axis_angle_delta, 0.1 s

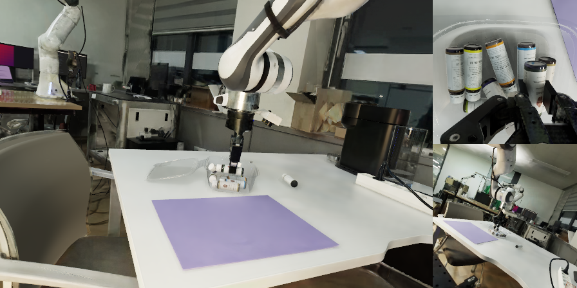R 702 117 62, 2 0 -100, -95 30 -2, 24. Camera -11 384 275, 94 -28 -19, -25 -96 13

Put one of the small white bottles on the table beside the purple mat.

position: -2.4 -3.5 6.0; rotation: 0.12 0.99 -0.01 1.2; gripper: 0.0
